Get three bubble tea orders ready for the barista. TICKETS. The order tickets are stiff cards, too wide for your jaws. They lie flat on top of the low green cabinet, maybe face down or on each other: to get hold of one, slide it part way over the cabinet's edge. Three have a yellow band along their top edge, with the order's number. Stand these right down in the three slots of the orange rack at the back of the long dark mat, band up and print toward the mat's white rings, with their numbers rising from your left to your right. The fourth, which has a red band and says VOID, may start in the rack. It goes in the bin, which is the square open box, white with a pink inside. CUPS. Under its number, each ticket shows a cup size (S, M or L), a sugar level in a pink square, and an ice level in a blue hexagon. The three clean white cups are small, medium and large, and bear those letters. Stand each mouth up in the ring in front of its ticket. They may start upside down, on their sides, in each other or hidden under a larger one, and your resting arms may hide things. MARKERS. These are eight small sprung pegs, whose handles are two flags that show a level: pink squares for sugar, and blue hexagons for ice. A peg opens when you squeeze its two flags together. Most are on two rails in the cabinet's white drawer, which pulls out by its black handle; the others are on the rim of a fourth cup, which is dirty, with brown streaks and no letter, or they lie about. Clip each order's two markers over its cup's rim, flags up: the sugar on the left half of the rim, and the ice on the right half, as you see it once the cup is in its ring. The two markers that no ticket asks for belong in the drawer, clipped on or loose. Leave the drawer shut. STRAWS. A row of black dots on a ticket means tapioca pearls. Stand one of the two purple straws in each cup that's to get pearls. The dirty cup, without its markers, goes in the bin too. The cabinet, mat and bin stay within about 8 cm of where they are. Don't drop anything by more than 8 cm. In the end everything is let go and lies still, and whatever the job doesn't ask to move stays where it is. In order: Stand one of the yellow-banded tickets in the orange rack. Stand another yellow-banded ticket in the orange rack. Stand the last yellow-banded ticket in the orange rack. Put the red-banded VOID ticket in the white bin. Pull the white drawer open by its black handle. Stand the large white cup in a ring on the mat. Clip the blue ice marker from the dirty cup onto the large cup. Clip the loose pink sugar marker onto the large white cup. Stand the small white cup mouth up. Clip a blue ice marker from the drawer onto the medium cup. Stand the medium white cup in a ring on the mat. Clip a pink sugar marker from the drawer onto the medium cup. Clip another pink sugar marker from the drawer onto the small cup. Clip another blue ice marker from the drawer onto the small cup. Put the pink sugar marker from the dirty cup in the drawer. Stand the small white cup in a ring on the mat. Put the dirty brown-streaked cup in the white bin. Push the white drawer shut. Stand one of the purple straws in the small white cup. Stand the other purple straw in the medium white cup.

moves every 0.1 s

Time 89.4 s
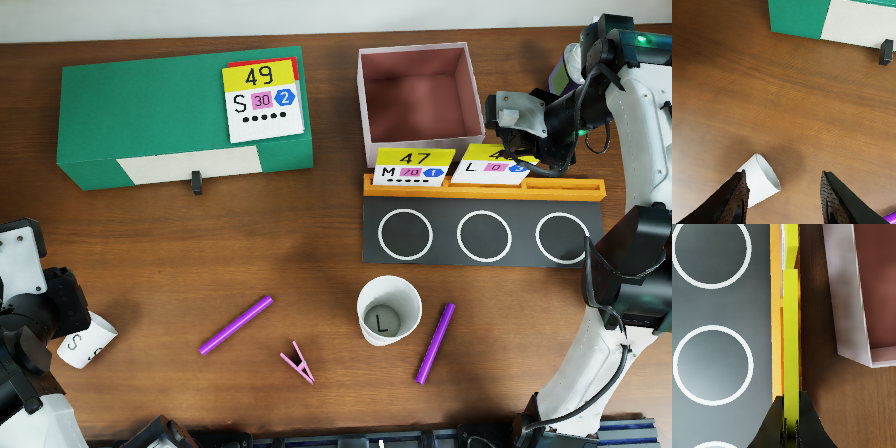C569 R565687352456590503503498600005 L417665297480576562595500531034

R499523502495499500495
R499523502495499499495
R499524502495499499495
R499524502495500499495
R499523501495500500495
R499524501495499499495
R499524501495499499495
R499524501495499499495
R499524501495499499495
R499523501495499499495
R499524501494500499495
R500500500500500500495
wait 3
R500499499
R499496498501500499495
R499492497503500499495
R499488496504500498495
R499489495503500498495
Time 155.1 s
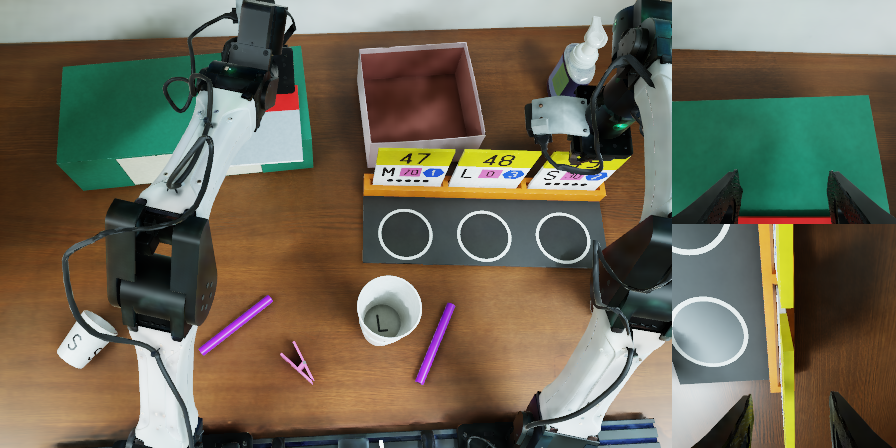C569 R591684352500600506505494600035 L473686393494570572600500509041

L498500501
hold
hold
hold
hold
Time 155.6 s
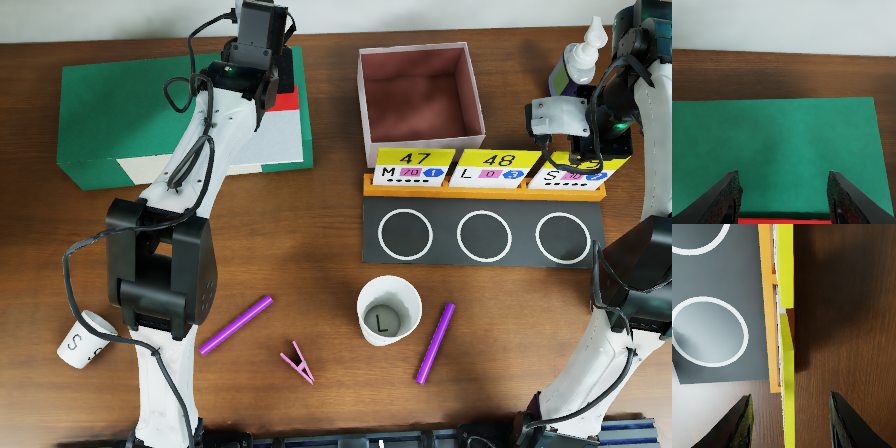C569 R591684352500600506505494600035 L472686393493569572600500510041

R486498500505500501539 L493497487500499500500
R471497499510500501539 L485495475
R471495494508500501519 L484496471498498500500
R466485490510500501500 L479483467
R464481493514500501500 L475474464502497499500
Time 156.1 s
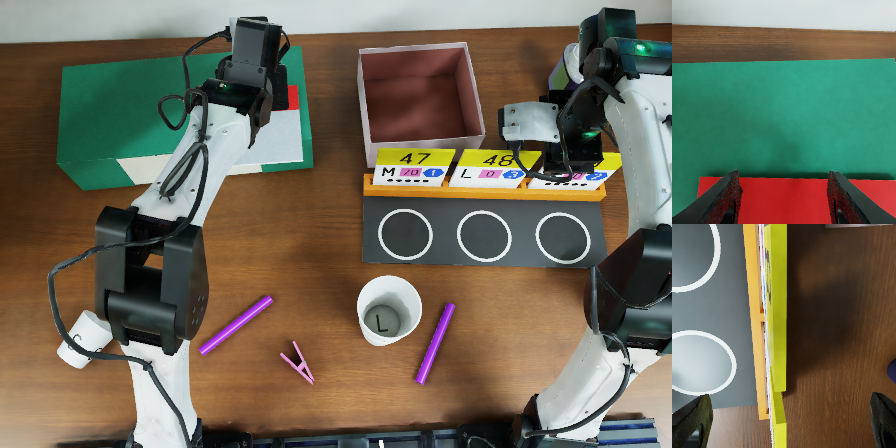C569 R581686353500599515502485599074 L469688385491571570599501511041

R461484491515501502500 L472474458501497499500
R470487490511501502500 L478478469
R471489490510502502500 L479482468501498499500
R469490492512502501500 L479487463
R463489491514502501500 L475488456499498499500
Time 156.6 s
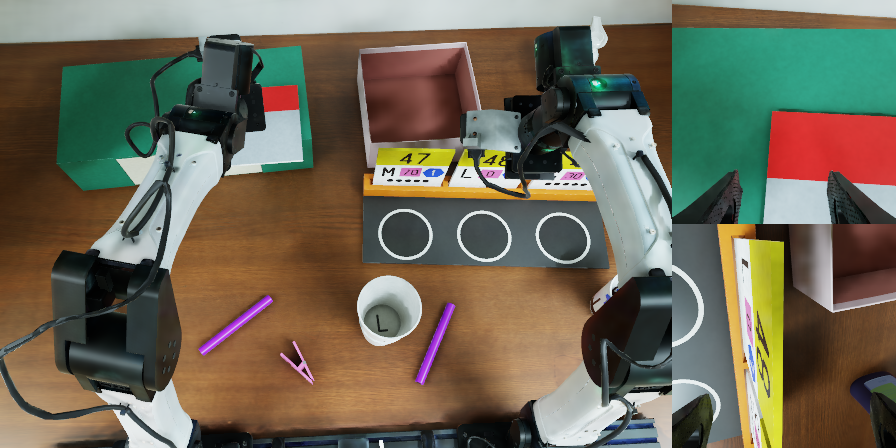C569 R566684353498595532501468595074 L461683373488572569599501515041

R472489490510502501500 L481485467
R475489490510502501500 L482485467500499499500
R473490492512503501500 L481489462
R466490491514502501500 L477492454498499499500
R475490491510502501500 L482492463
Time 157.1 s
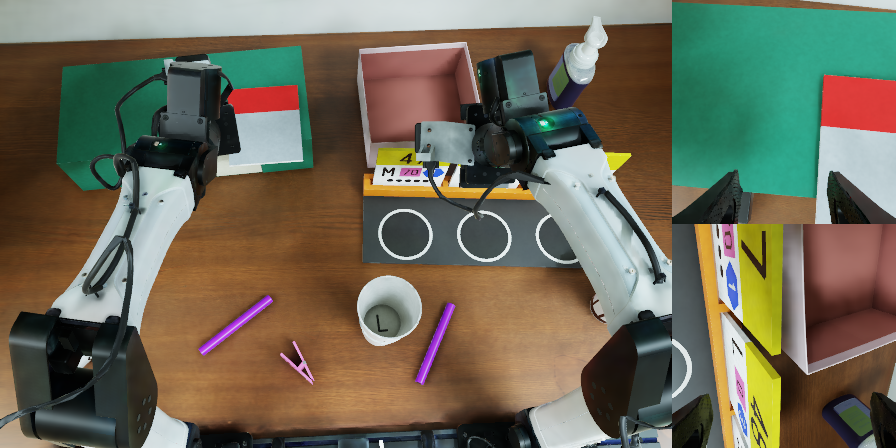C569 R550682352496588546499454589074 L453678361485571569598501520041

R477490491511503501500 L484492463
R475491493513503501500 L483495460497501499500
R468491492514502501500 L479496453496501499500
R478492491510503500500 L485495464
R480492492511504500500 L486495464498502499500
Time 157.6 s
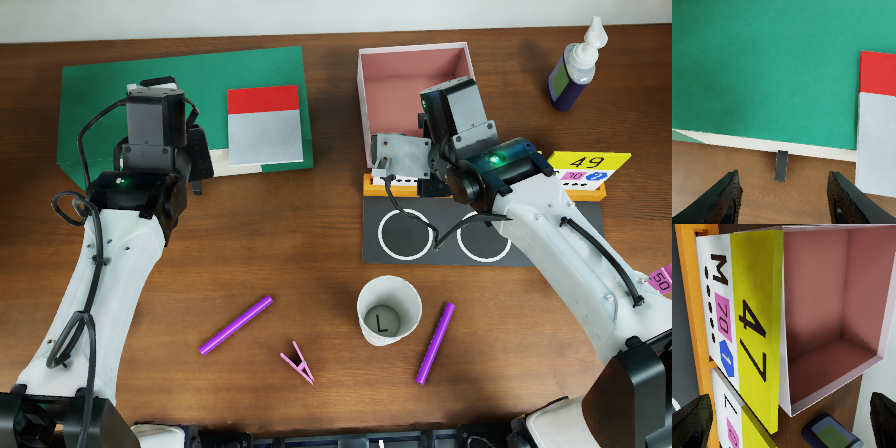C569 R536681352494581559498441581074 L445674349484571569597500523041

R476491494513504501500 L485499460497502500500
R470490493515503501500 L481499453496501500500
R481492493511503501500 L487498464
R483493493511503500500 L487497465498502499500
R479493495514503500500 L486501460496502499500
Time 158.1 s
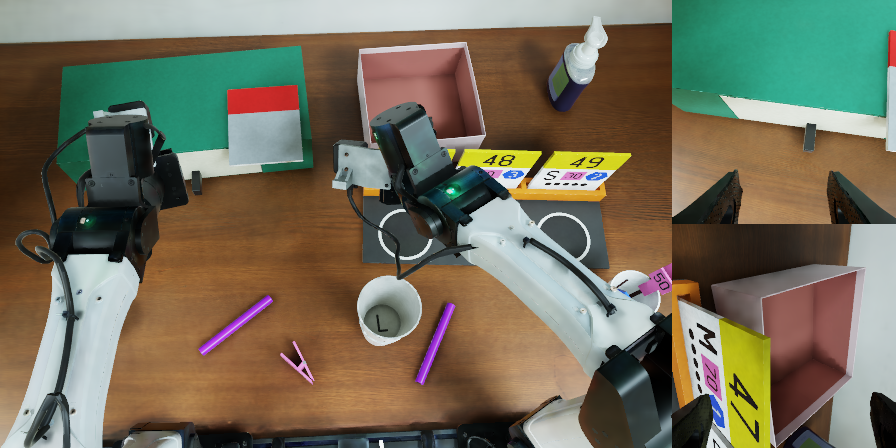C569 R522679351492569571499428570074 L437671337481572567596500527041

R471494494515503500500 L482501453496501499500
R482498493510503499500 L489499465498502499500
R484504495509504499500 L490500466498503499500
R479509497511504498500 L489504462496503499500
R472512496512503498500 L485503455496502499500
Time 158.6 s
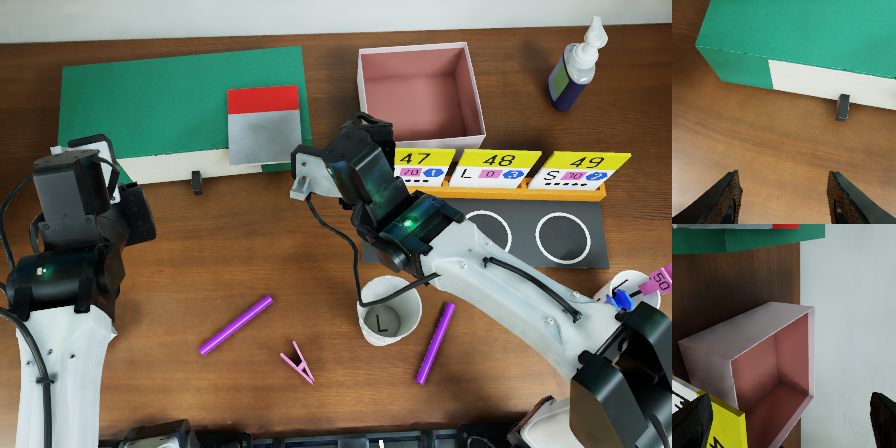C569 R507675351489554584501416554074 L429668323479574564595501531041

R482513494507503497500 L492501467498504499500
R485513496508504497500 L493502467498504499500
R480510497511504498500 L492505463497504498500
R473513497512503497500 L487503457497503498500
R483516494507502495500 L495502469498505498500
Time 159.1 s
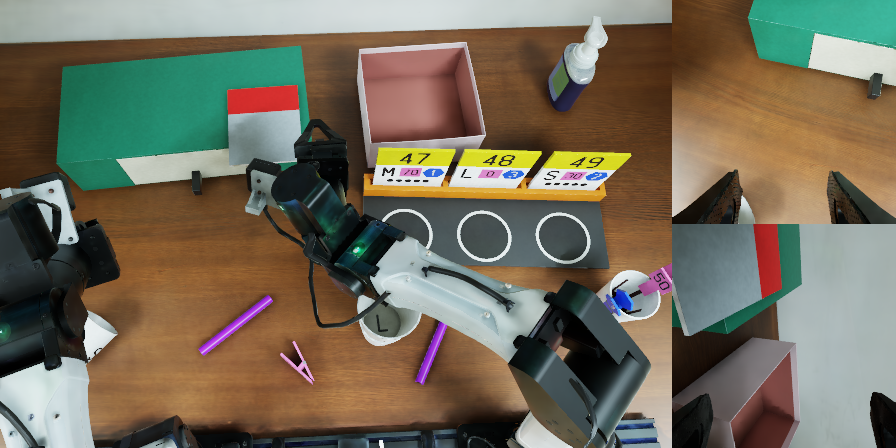C569 R493678350488541590503409541074 L421665310476574562594501535041

R485517496508503495500 L497503470498506498500
R481513498511503496500 L495502467498506498500
R479517498511503495500 L491498464499505499500
R483518495508502493500 L497496474501507500500
R488513497507502495500 L505495488502508500500
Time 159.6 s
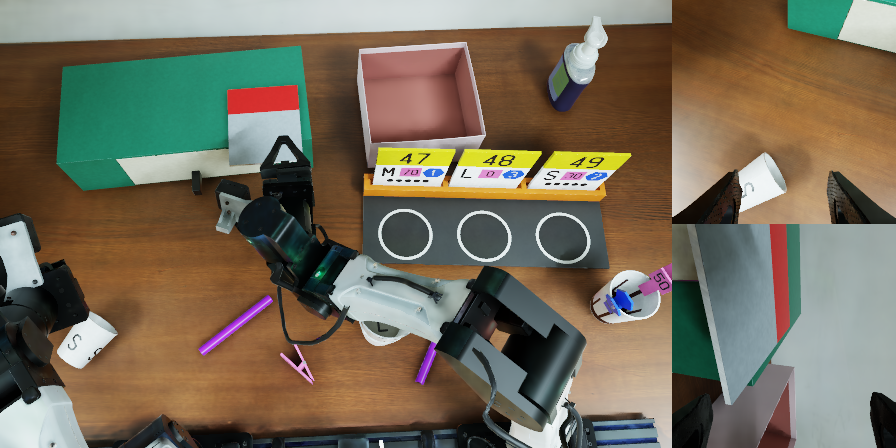C569 R482684349488529595502404529074 L414666298476578558593501538041

R491508500507502497500 L510495497503508500500
R492508500506502497500 L510495499503507500500
R492509500505501496500 L509496498503505500500
R493505500505501497500 L508496497502504499500
R494501501504501498500 L507496497502504499500
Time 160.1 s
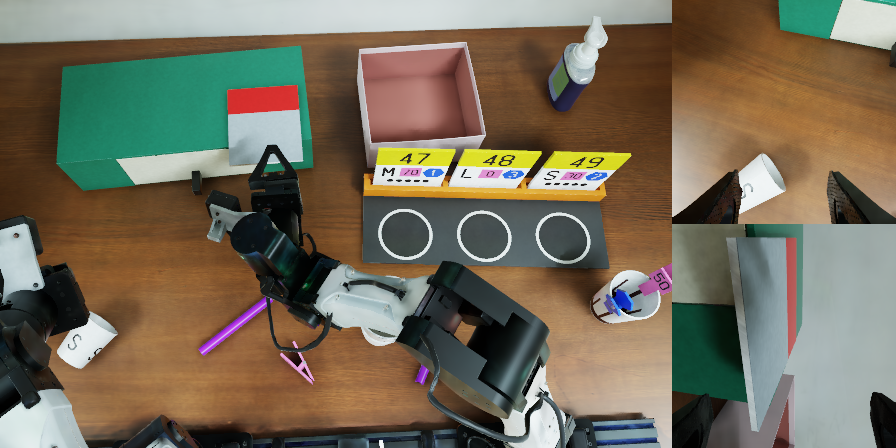C569 R478689348488523597500403523074 L415665297478577560594500534041

R494500501504502499500 L506497498502503499500
R494499501504502500500 L504498500
R493499501504501500500 L503499500
R494499501504501499500
R496497501503501499500 L500502499
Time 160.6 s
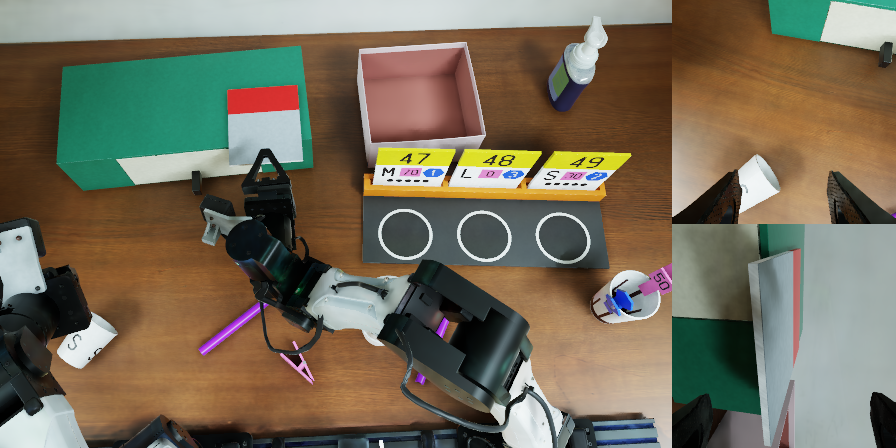C569 R476691348489520597500402520074 L417664297480576562595499531041

R498496501
R499494501
R500493501
R500494501
R500494501
